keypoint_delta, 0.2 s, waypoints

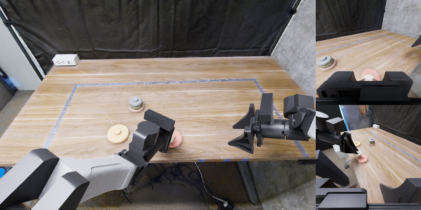R 261 505 321, -78 48 41, 47 0 88, 74. L 27 551 350, 48 36 80, 85 0 -52, 22. Camera 626, -1 73 68, 100 1 0

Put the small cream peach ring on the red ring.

R500500500 L512502515482500511521500488
